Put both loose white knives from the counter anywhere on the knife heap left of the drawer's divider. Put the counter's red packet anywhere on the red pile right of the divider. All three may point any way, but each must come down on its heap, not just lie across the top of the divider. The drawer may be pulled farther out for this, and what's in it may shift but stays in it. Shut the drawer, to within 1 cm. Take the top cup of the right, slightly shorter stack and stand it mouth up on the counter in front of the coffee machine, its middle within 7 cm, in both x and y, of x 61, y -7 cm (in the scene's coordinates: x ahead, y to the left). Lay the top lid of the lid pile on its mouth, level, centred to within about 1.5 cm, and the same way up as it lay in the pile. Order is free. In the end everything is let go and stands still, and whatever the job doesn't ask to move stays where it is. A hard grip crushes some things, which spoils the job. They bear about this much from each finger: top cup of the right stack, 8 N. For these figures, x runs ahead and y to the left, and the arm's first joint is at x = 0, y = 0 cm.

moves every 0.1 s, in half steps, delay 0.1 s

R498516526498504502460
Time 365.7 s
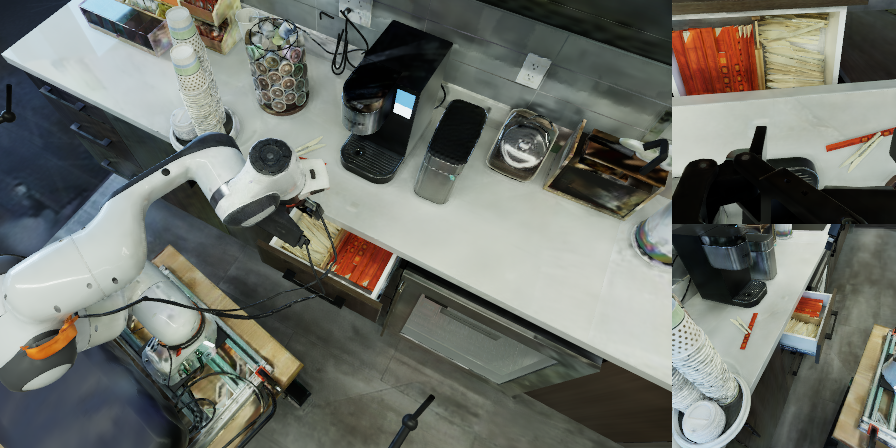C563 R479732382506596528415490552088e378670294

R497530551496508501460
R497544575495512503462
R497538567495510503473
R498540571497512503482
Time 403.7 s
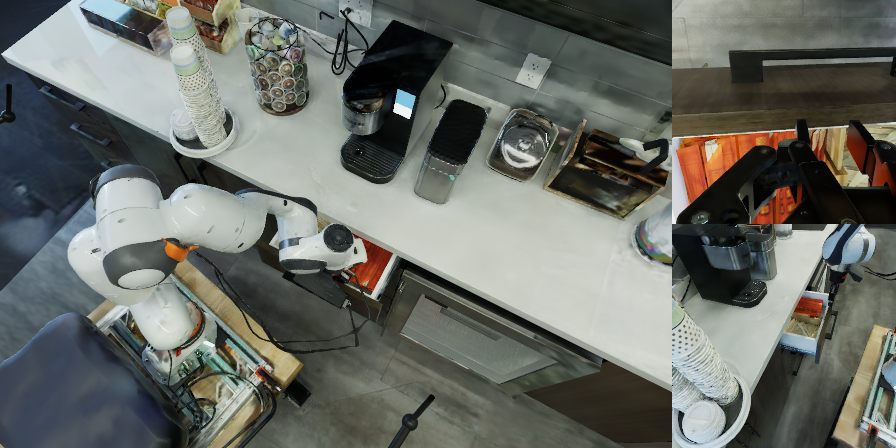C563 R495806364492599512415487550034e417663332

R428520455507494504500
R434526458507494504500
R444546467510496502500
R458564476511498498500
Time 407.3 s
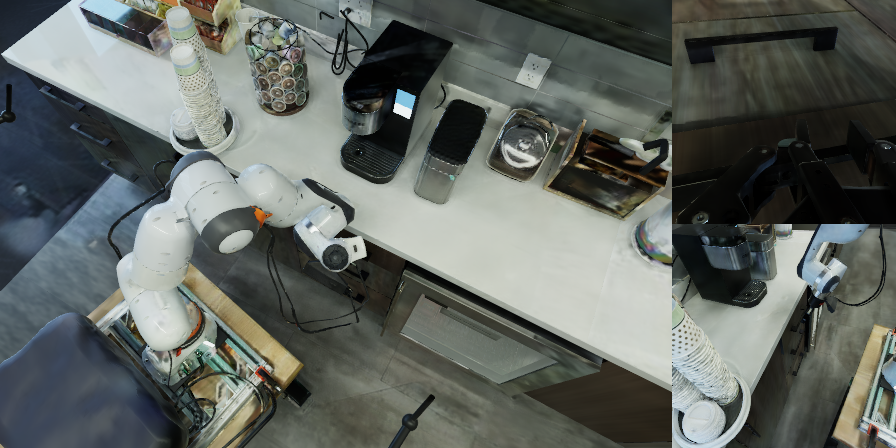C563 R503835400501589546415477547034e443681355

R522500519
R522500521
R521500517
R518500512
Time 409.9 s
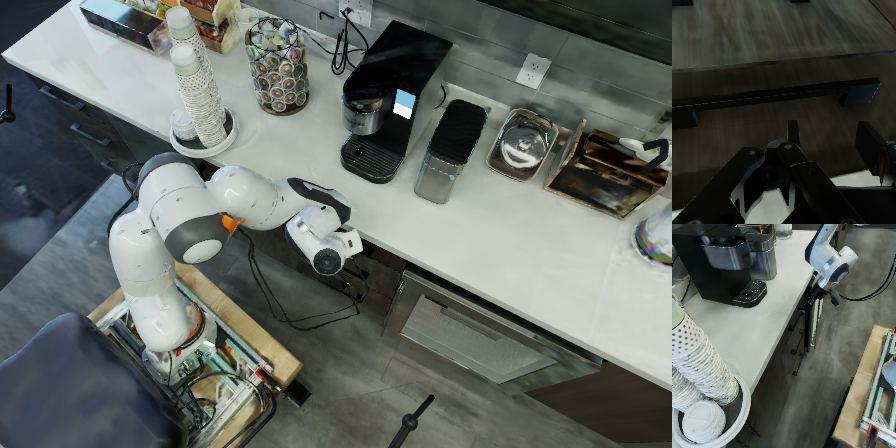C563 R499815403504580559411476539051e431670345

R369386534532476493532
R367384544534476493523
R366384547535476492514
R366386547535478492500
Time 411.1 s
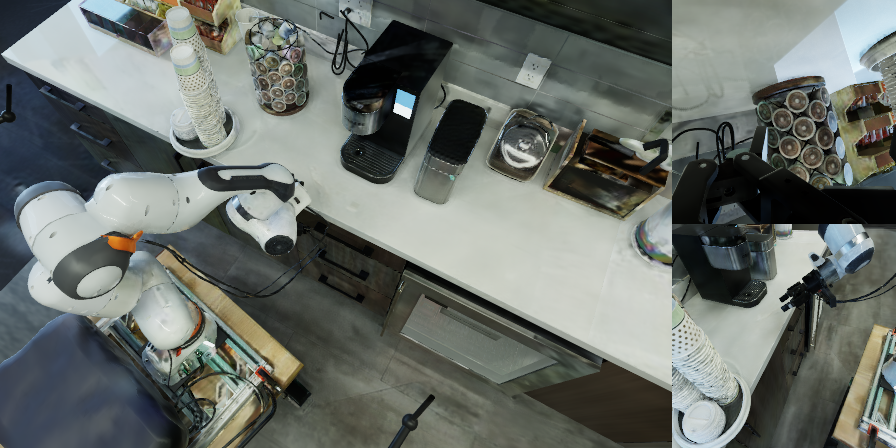C563 R457766435488543590403474499088e393661325

R380402540535480490500
R380404540535480490500
R382404541535478492500
R386406540533478489500
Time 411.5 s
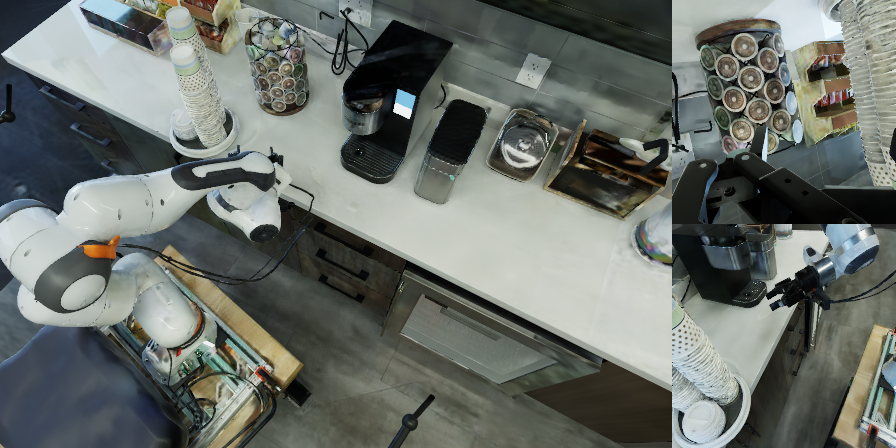C563 R442750446481527594403479486088e386662318

R390406541533480489500
R393404545535480490500
R395404548535480490500
R398404551535480490500
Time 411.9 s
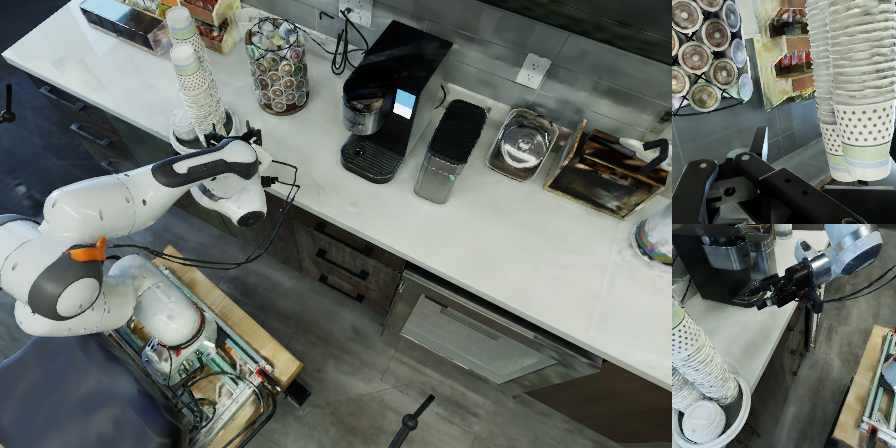C563 R426734455472512595405485474088e383663314

R402406552533480489500
R409414559531482489500
R415422565529484490500
R439450560520488492500
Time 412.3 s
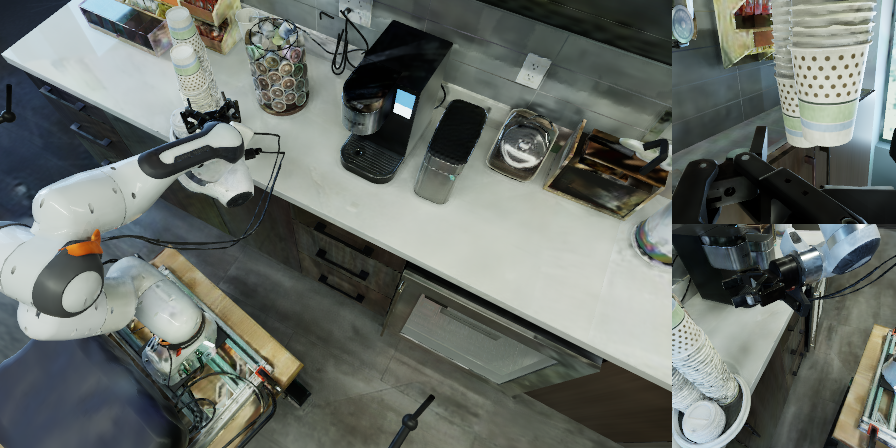C563 R413720463465499594407492465088e382663314

R460474550513492495500
R479492538509496496500
R487502528507498495500
R491506521505498495500
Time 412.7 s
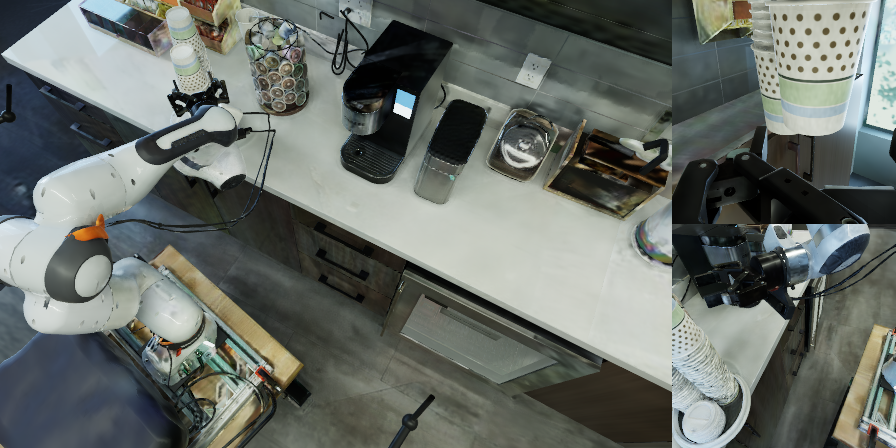C563 R405711472460491591408496460088e385662318

R490506516503498495500
R491504512503498495500
R491504512503498495500
R491506510503498495500
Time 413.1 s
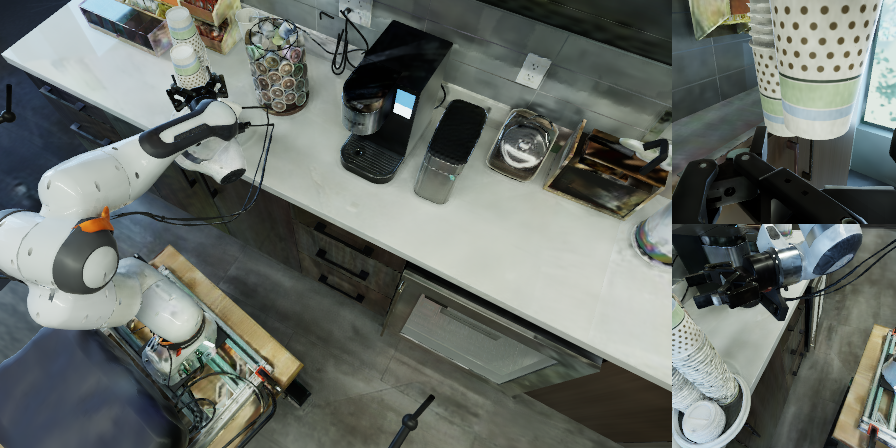C563 R404709476459490591409497459088e387662321

R494510509503500495500
R495512503503500495500
R496514499501500494500
R499514496501500494500
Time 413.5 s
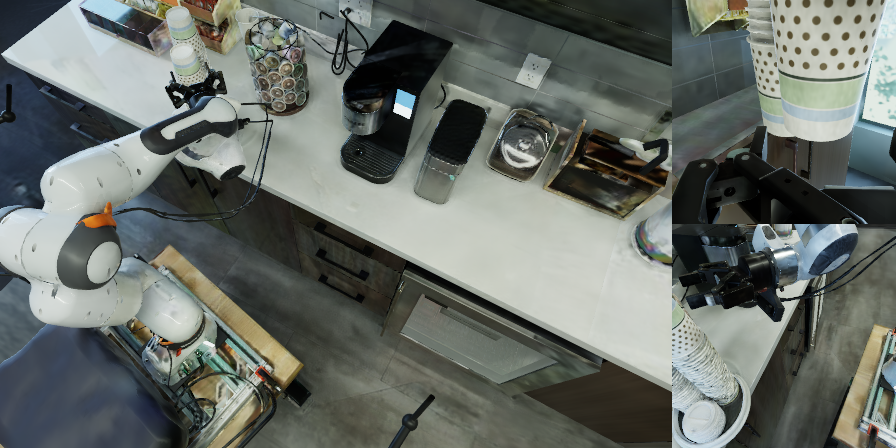C563 R403709478459489590409497458088e387661322

R499514494501500494500
R499514494501500494500
R499514494501500494500
R499514494
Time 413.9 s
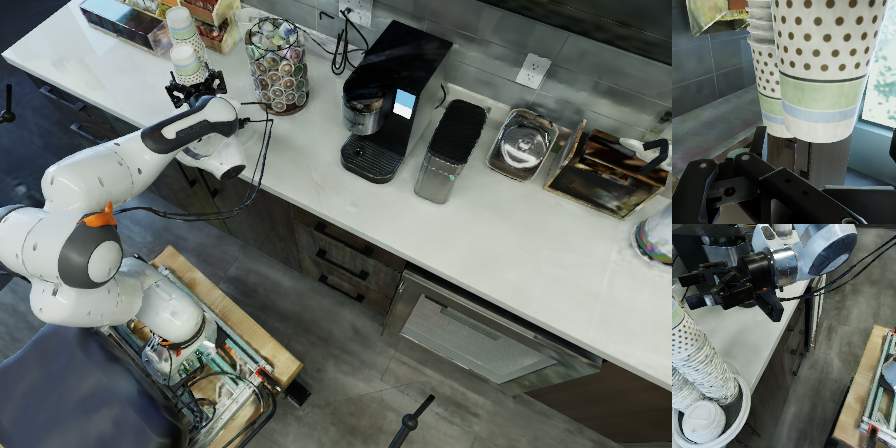C563 R403709478459489590409498458088e388661323

R498510491
R498508491
R498504491
R500502492
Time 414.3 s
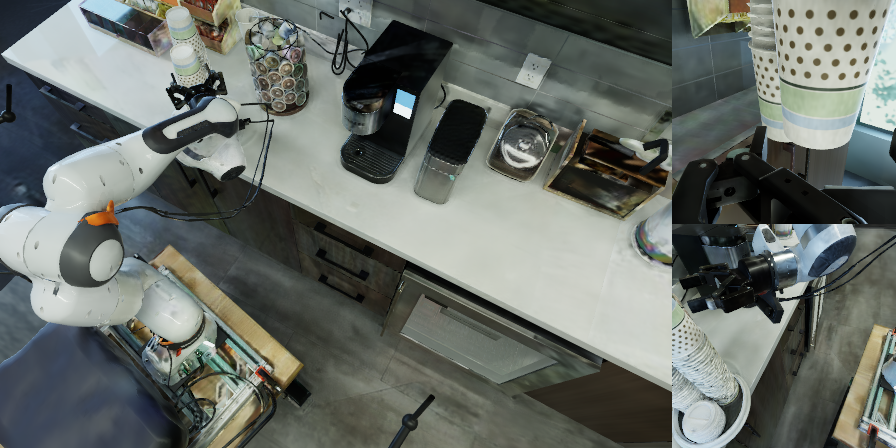C563 R403710478459489590409500459088e388661323

R499498494
R499496494
R499496494
R499496496
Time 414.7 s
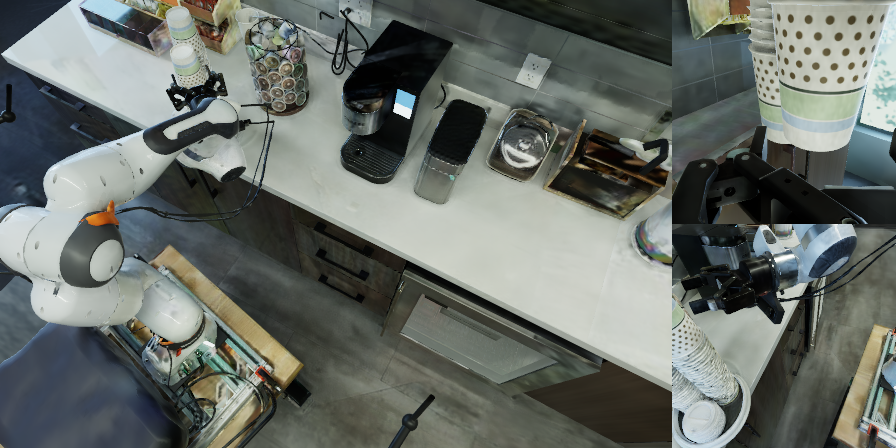C563 R403711478459490591409500459088e388661323

R499496496
R499496496
R498498498
hold
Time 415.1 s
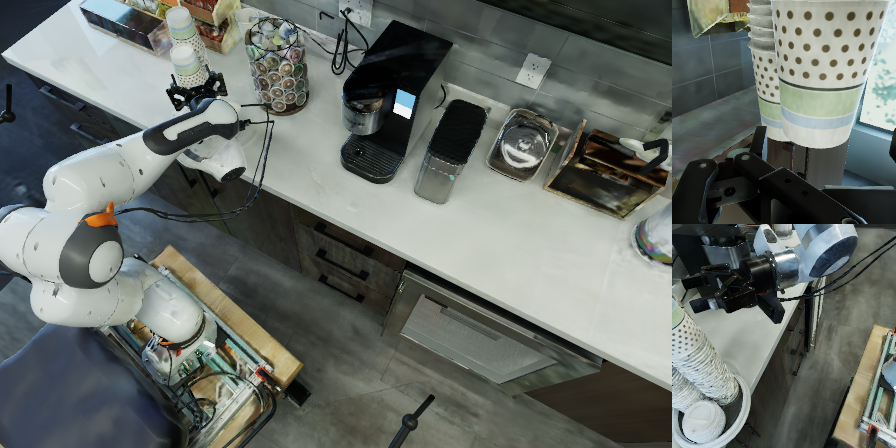C563 R403710478459489590409500459088e388661322

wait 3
R488506526
R478508550
R478508552
R478510569
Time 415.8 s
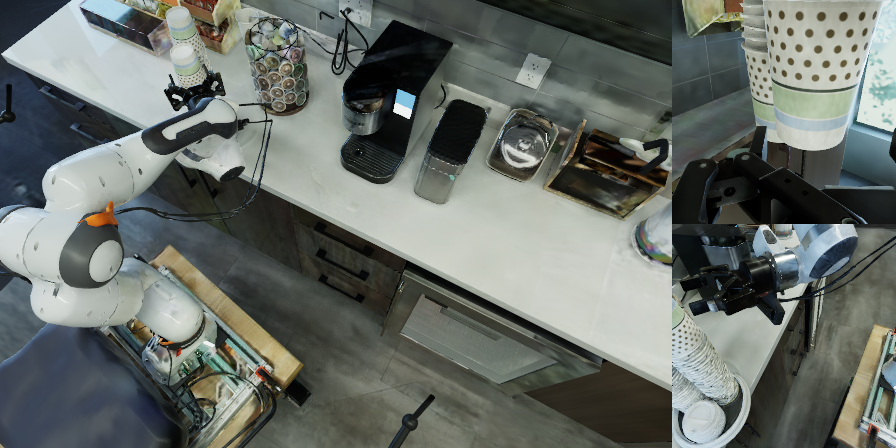C563 R400710478457489590410500457088e388661323

R485512573
R487512575
R490512572498506500500
R495510558498506500500
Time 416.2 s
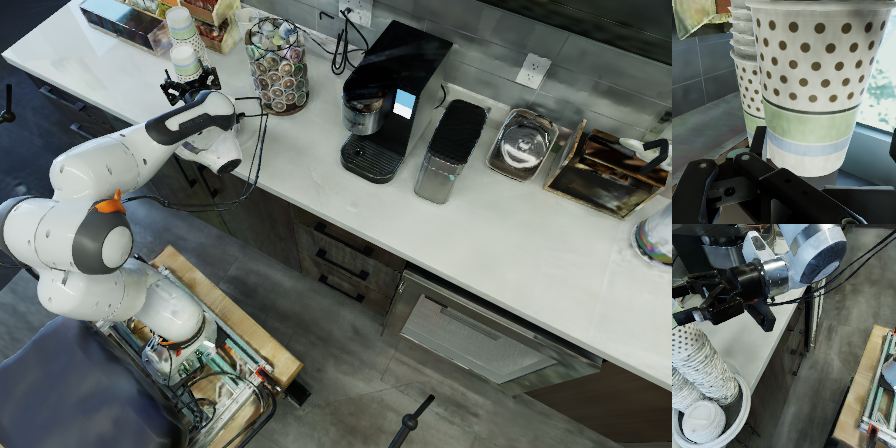C563 R397711484456489589410500456088e391661328

R502508546498506500500
R504506536498506500500
R505504530498506502488
R506502528498506502488
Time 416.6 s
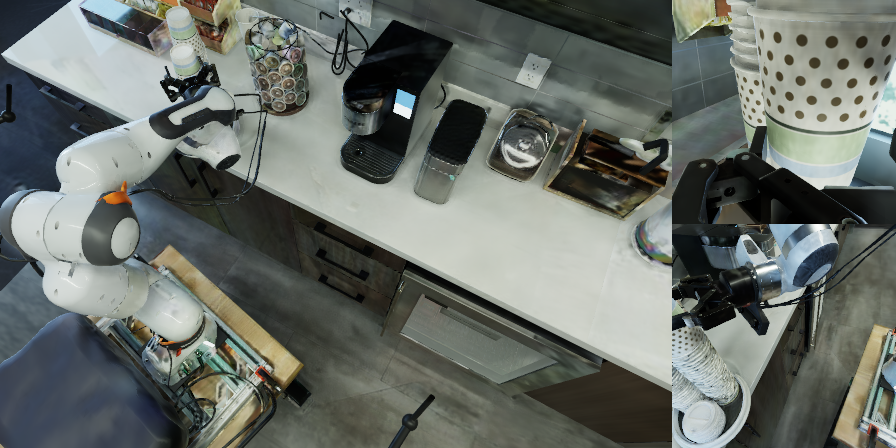C563 R396712487456489589410501456087e392661331

R504502526498506502490
R501504523
R500504516
R502504509
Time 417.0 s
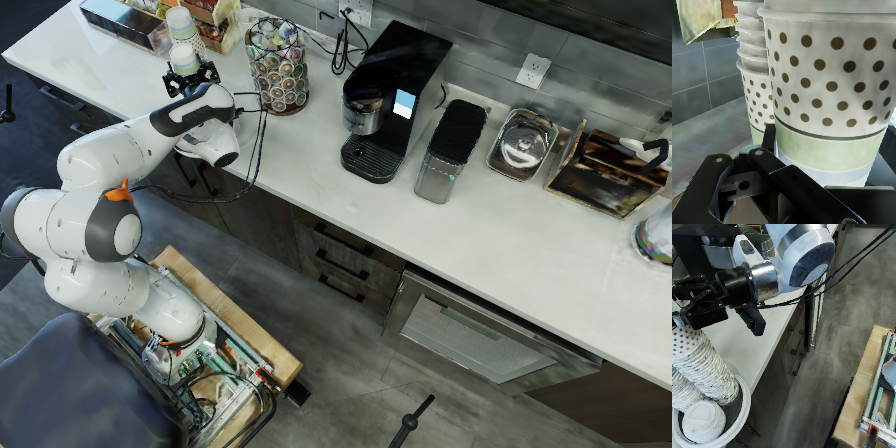C563 R396712490458490590409500458076e393661332

R503502503
hold
R503498497
R501496496
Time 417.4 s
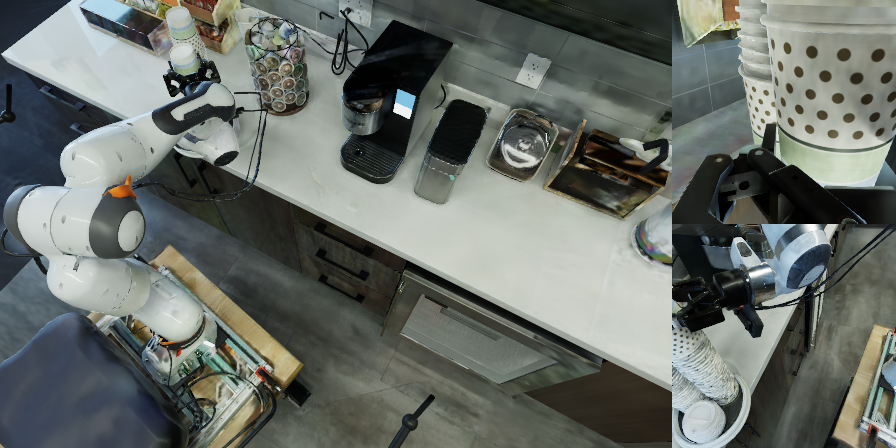C563 R396713491459490590409499458076e394661334

R501504496
R501510496
R501512496
R501516496
R501520496
R499520494
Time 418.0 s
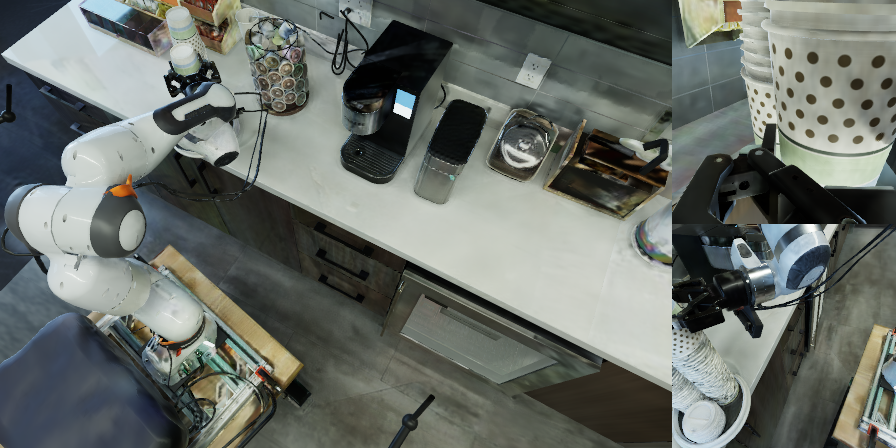C563 R397714491459490591409500459076e394661334

R499520494
R497520493
R498518491
R498516491
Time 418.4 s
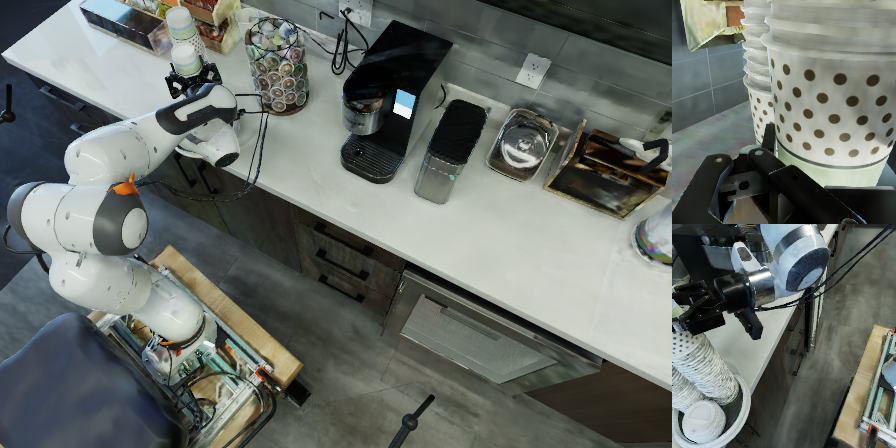C563 R397715492459490591409500459076e395661335

R496514491
R496514491
R496514491
R496514491
R498514491
R498514491
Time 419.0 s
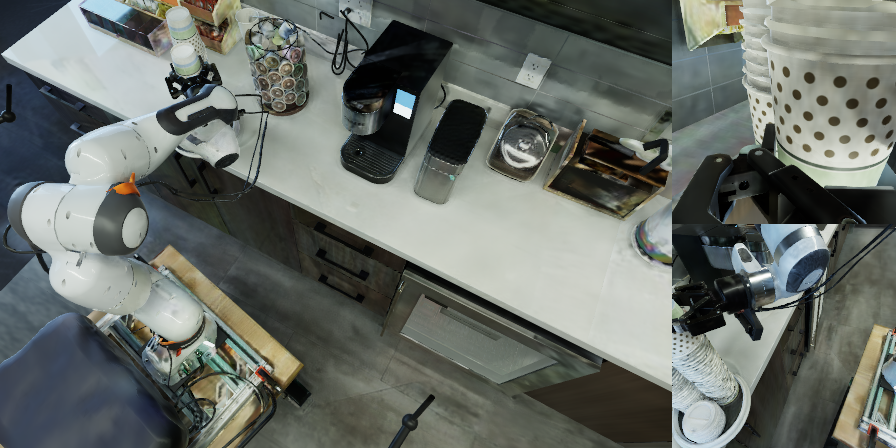C563 R396716492459490591409500459076e395661335

R501514494
R501512494
R501512496
R501512496
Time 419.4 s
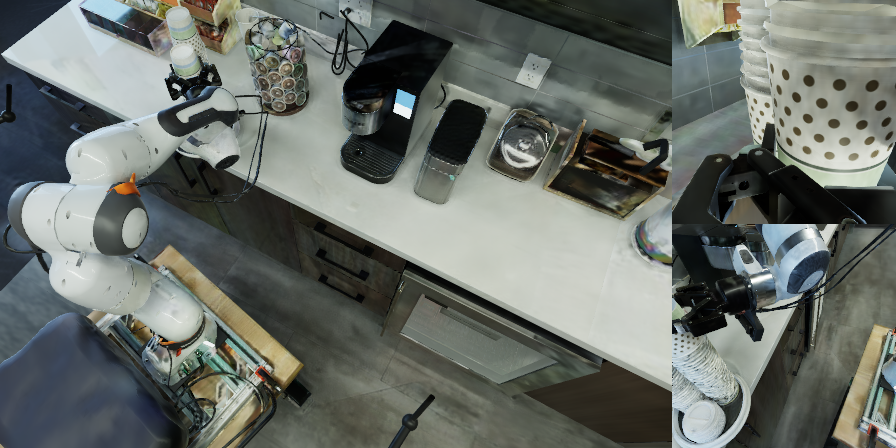C563 R396716491459489590409500459076e395661335

R501512496
R501512496
R501510496
R500510498
R500510498
R500510498
R500510498
R500510498
R500510498
R501498496
R501484494
R502460492
R500434490
R501400486
R499368485
R499342485
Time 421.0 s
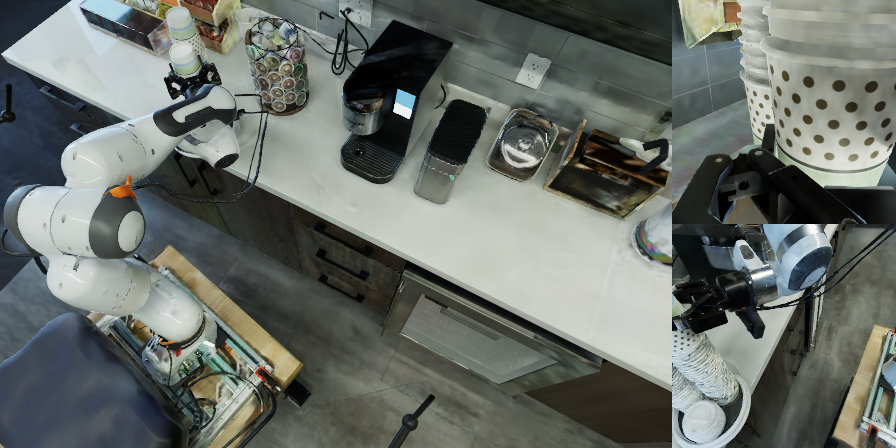C563 R397714490459490591409500459076e394661334

R499332485
R498366489
R497406493
R497440497
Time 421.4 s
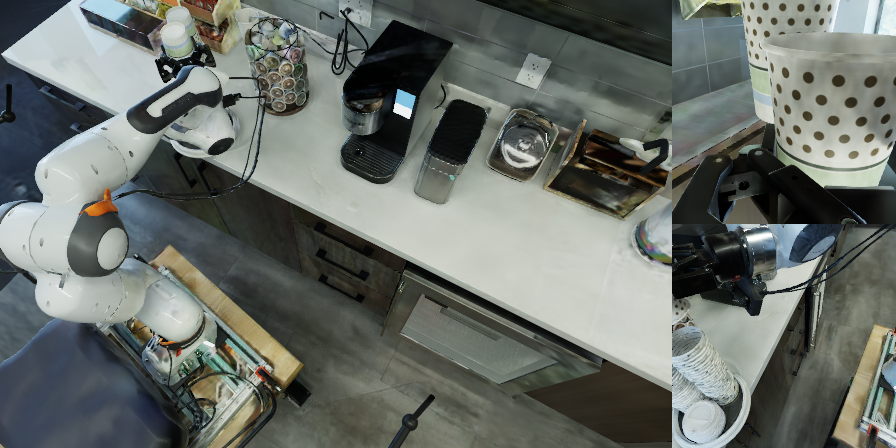C563 R397696488459490591409501459076e389661326

R496458501
R496460501
R496460501
R498462502
